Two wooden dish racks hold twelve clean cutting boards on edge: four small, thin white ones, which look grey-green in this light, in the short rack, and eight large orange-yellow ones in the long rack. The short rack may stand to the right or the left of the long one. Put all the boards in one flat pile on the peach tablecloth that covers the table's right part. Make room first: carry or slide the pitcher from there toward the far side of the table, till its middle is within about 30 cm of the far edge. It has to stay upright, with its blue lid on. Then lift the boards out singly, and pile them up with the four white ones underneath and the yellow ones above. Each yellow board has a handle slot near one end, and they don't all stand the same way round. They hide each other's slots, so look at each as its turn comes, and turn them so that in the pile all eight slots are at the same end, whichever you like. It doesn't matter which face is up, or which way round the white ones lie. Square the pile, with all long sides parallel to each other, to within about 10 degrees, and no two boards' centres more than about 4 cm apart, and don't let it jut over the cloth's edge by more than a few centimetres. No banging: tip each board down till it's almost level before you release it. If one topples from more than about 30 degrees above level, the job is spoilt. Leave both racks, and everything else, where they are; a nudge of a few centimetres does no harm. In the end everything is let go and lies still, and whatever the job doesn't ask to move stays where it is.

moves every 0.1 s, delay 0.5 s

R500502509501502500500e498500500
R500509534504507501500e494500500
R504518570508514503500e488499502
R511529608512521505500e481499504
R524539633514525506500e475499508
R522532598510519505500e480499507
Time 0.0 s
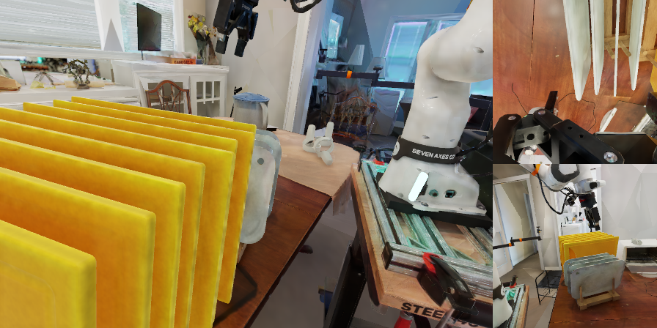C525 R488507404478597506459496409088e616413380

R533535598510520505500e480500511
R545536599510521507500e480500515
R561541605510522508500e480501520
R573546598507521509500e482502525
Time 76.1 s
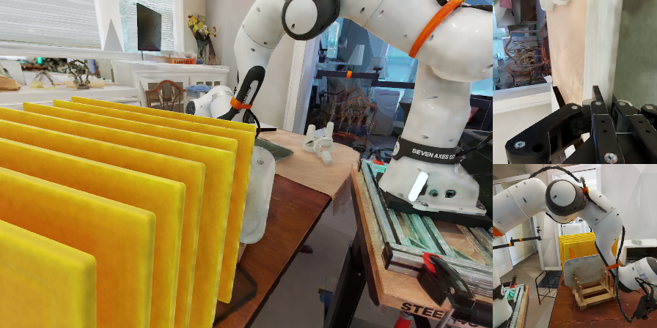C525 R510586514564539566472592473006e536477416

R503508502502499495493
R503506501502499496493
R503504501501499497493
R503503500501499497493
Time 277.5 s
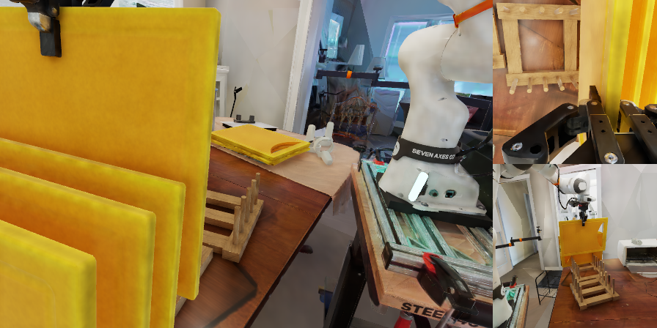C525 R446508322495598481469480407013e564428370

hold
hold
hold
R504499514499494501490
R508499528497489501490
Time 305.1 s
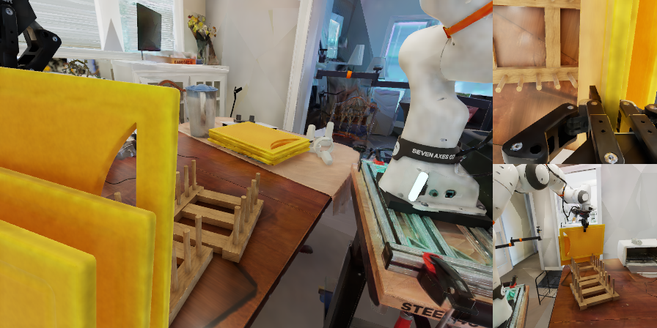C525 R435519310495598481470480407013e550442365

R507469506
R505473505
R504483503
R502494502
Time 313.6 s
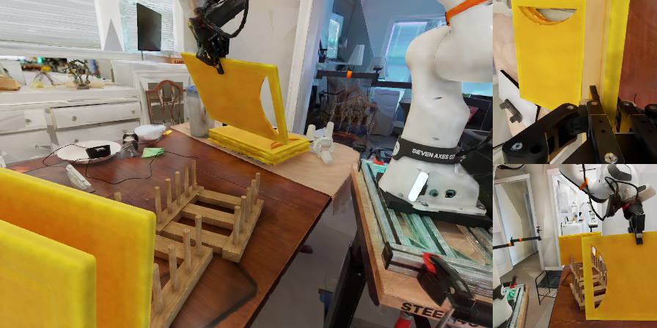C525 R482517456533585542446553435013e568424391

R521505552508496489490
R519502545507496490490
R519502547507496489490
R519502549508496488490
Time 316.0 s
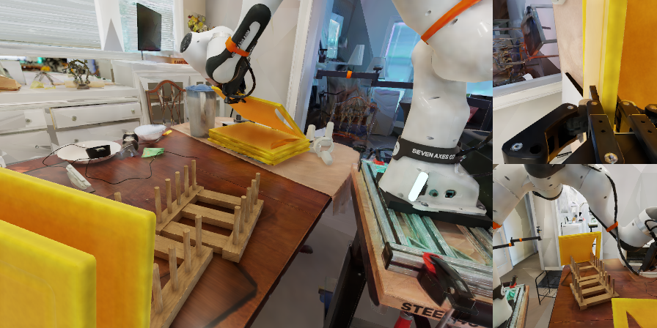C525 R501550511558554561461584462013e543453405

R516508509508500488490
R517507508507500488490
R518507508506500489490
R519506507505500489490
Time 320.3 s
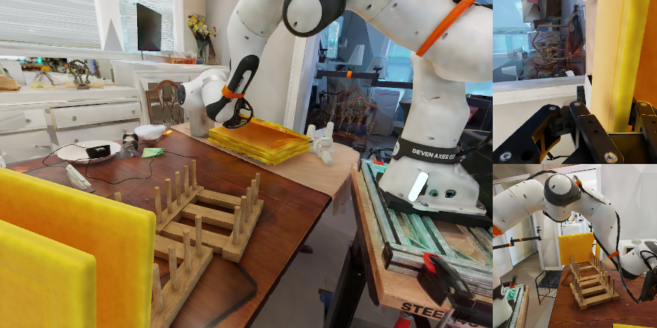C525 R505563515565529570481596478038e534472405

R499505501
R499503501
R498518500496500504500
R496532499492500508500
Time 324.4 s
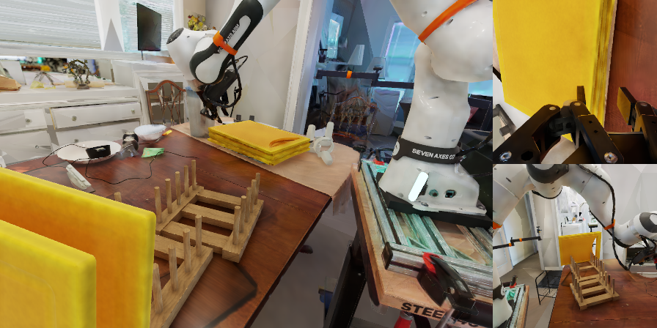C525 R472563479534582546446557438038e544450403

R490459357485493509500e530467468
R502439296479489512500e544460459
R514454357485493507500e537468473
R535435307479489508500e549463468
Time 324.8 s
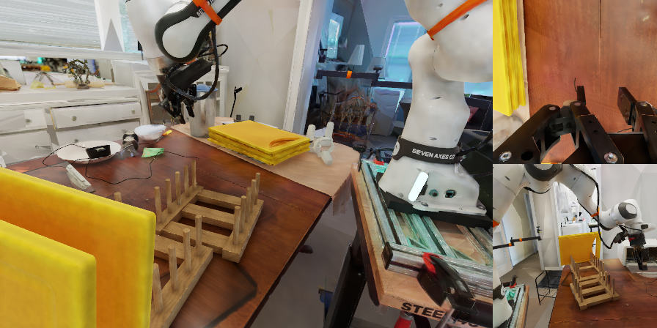C525 R451554440518591537444540428038e546444392

R536453368485492505500e540471480
R560438333481489505500e550468478
R551457391487493503500e539475488
R570448371484491502500e546474488
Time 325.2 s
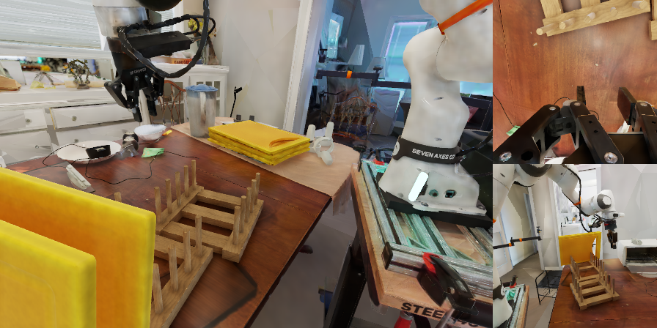C525 R440538377500599516449514415038e554435378

R554465419490494501500e535480495
R563462414489493501500e537481496
R556470435492495501500e532484499
R541482460494497500500e525487501
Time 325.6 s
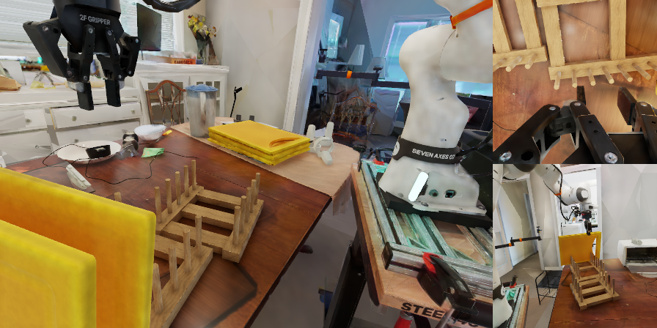C525 R448523331494600498458496409038e563429371

R526492485
R513501503
R508504509
R507504509
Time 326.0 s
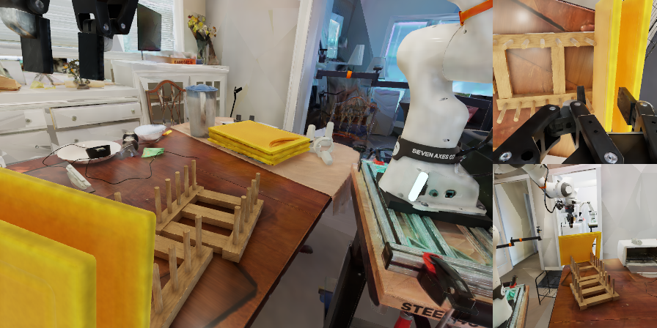C525 R466508295493598482468481407038e572424367

R507503508
R507501507
R506499504
R505498502
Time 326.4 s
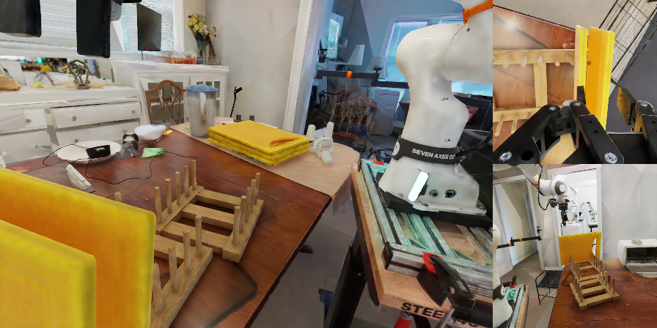C525 R470505289494598480470479407038e575423366

R503499499
hold
R499501498
R498501499
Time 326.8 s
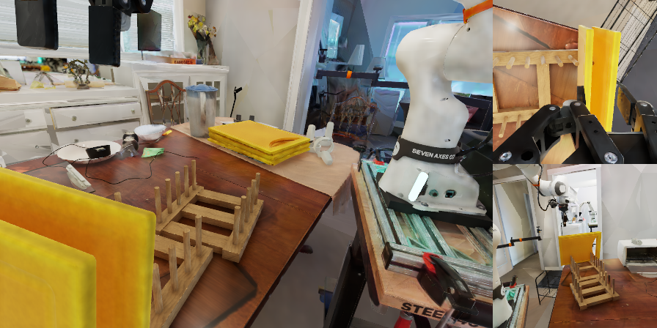C525 R472506291494598480468479407038e576422367

R498501499
R498501499
R498501499
R498501499
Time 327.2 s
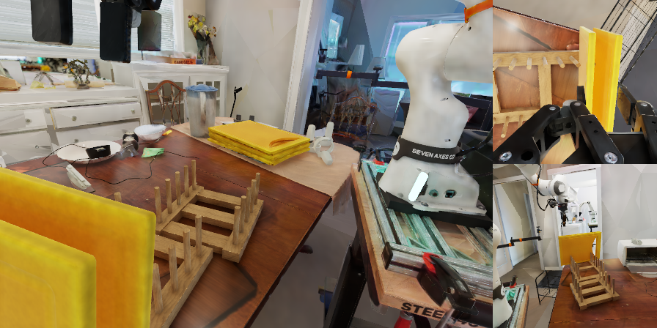C525 R473506291494598480469479407038e578421367

R498501499
R498501499
R486504501
R474508503
R463511504
R456513505
R453515505
R453515505
R454515505501497499500
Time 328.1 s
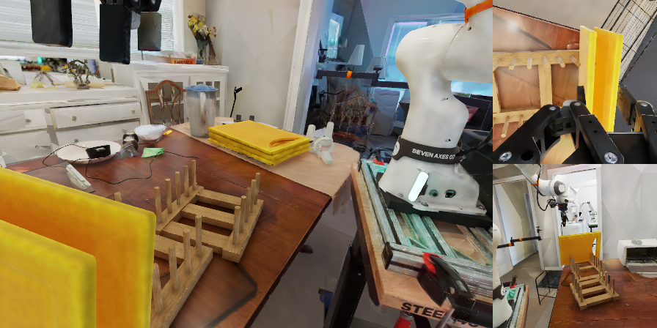C525 R471506292493598480468479408038e576422367

R455515505501497499500
R456519506501497499500
R456522507501497498500
R461523508501497498500
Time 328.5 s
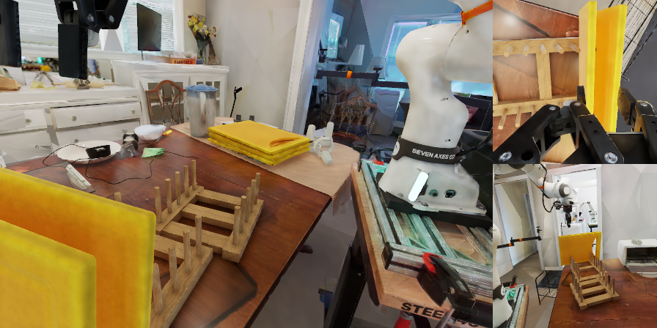C525 R461510294492598480466479408038e570426365

R468530504501497497500
R476537500501496497500
R484535498501496497500
R489538495501497498500
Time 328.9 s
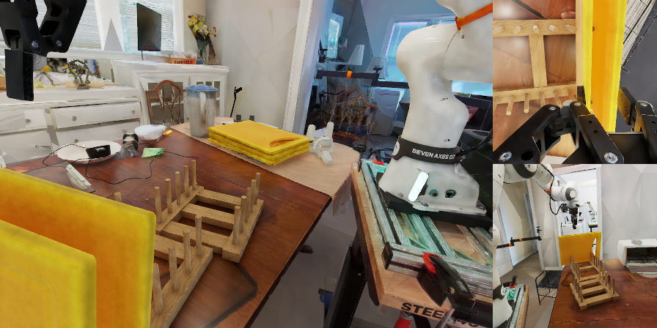C525 R447516295491598480466478408038e560434362

R491540493
R493536492
R494533492
R494523494
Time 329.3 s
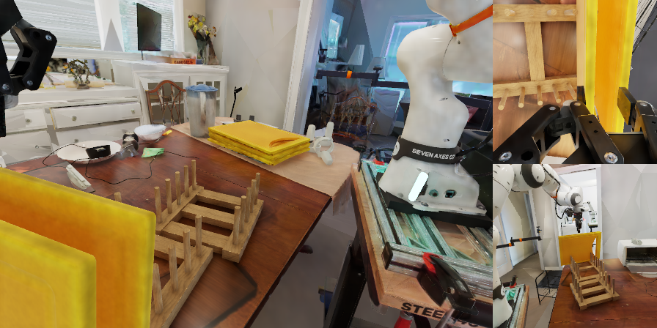C525 R440526296492598481467479408038e553442360

R494514496
R495506498
R496503498
R496503498500497500462
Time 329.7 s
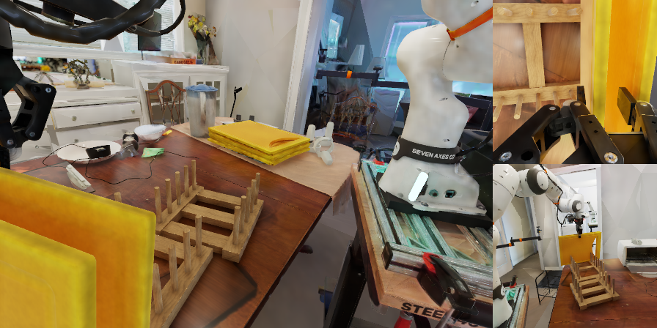C525 R439537294494598481466480408038e549447358

R496503498500497500462
R497503498500497500464
R498504499500498500475
R498503499500498500485
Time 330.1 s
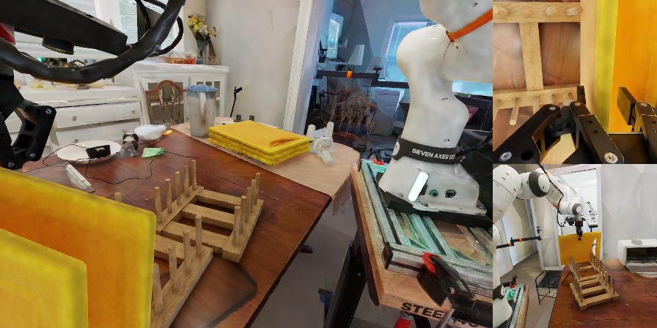C525 R439541293493598481466480408038e548449357

R499503500500499500488
R499503500500499500488
R499503501500499500488
R499503501
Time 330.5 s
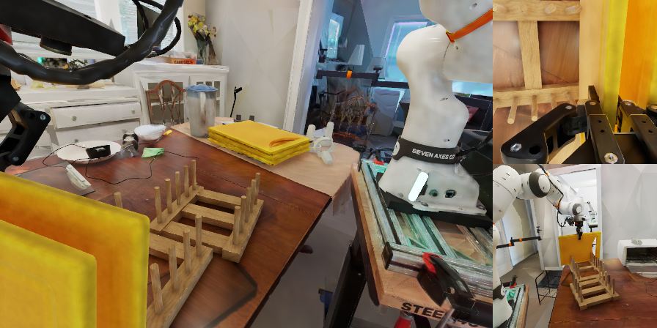C525 R438541293493598481468480408012e548449357

R499503501
R499503501
R499503502
R500498503
R500493503
R501473508
R503452512
R504430516
R504431514
R506414517
R508427514
R510421515
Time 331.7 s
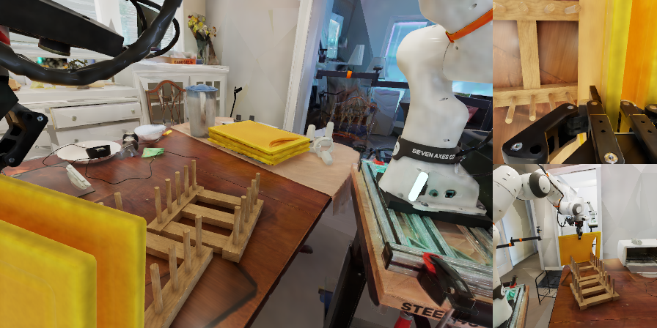C525 R438541293494598481469480407013e548449357

R511416516
R511428513
R509441511
R509456509
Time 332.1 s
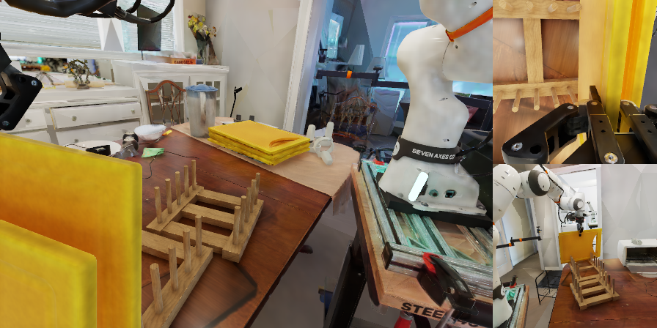C525 R437529296494598481469480407013e549447359

R508466507
R507469506
R507469506
R506469506
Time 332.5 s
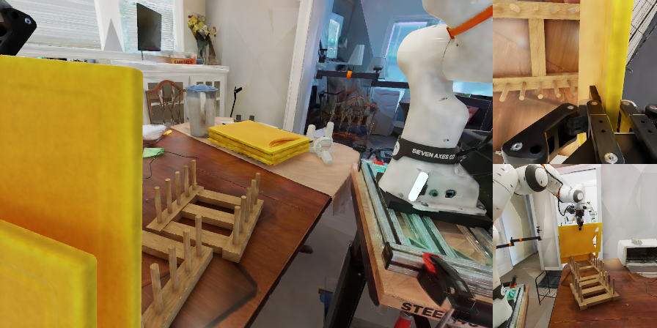C525 R438518298494598481469480407013e551444360

R506473505
R504481503
R503492501
R502502500
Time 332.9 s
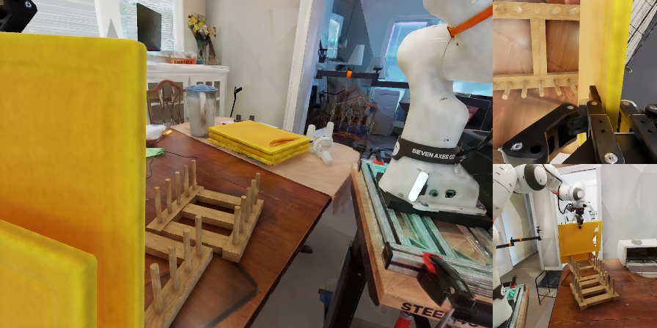C525 R439515298495598481469480407013e552442361

R501508499
R499507499
R497504499
R495500498
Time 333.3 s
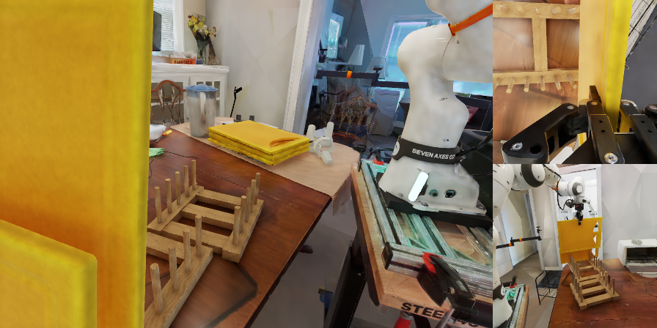C525 R440507300493598481470479407013e554440362

R494498498
R494498498
R495498498
R496499498
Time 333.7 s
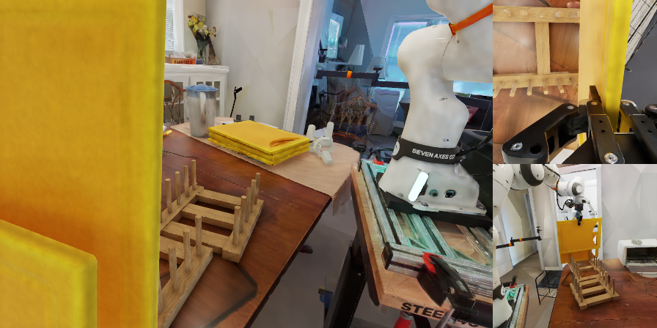C525 R441508300495598481469481407013e554439362

R498499498
R498500499
hold
hold
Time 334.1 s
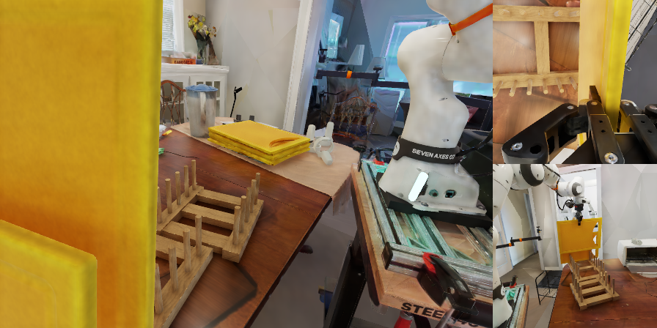C525 R441508300494598481469480407013e554439362

hold
hold
hold
hold
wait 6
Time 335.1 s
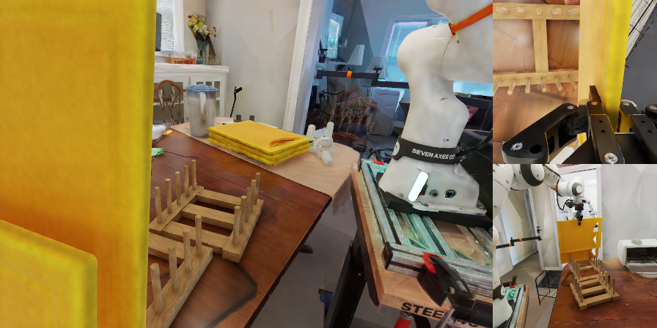C525 R440508300493598481469480407013e554439362

R505498514498495500490
R509497528497489500490
R514496542495484501490
R516496537495487501490
R521495539494486500490
R526495538493484500490
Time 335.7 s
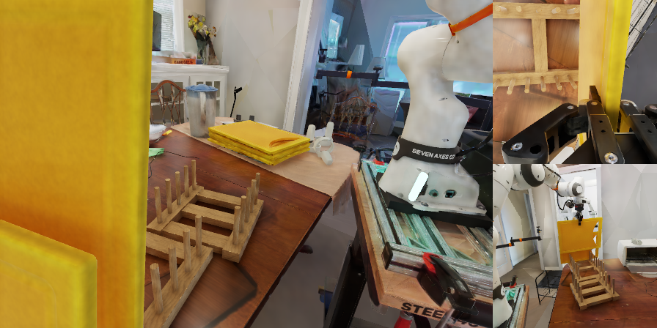C525 R440508300493598481469479407013e554439363

R529495540492482500490
R527496531493486500490
R527496534493486500490
R528497535492484500490
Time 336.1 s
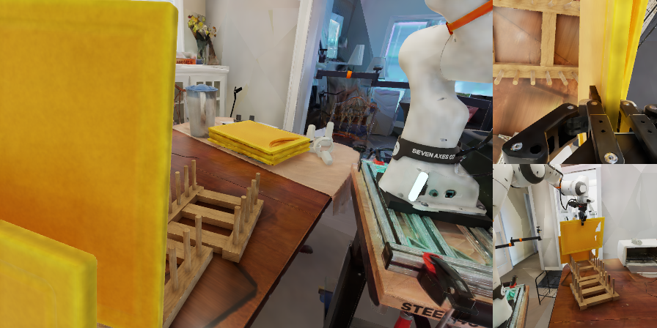C525 R439508311495597478480477405013e555436368

R530497540492482500490
R527497531493486499490
R529496534493485498490
R531496534493483497490
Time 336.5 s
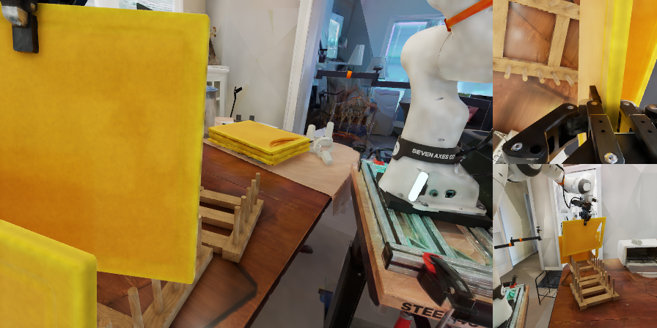C525 R442507322498596473493473404013e558432374

R533496538492481497490
R529495529493486497490
R529496531492486497490
R530496532492484497490
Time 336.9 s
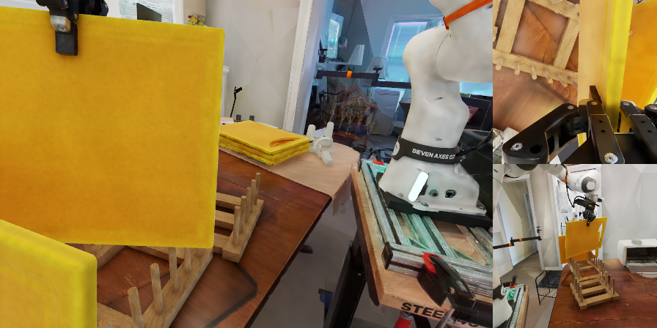C525 R444508332500595469506469405013e561430378

R532496536491482497490
R528496528492486497490
R528496530492486497490
R528496531492484496490
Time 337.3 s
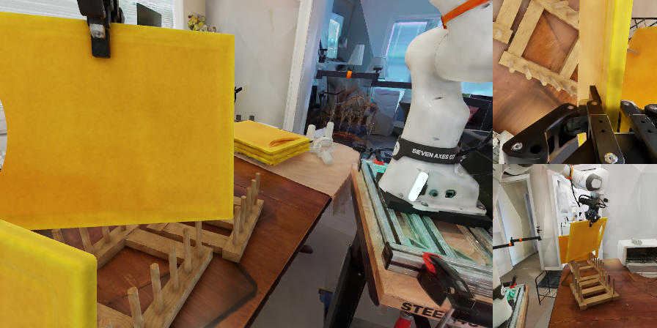C525 R448509345507594466520466408013e561429382

R530497536491482496490
R525496528492486496490
R523496531492485496490
R521497533492484496490
